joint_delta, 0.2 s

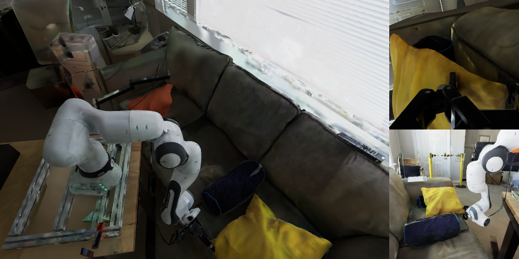R joints 3 93 -14 -95 -134 111 122, 472 -303 231, 63 -73 -26, 2 35 -94, 56. Camera 363 -429 1353, 6 62 -78, 99 -10 0

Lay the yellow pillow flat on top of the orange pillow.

R524374468374475590480461
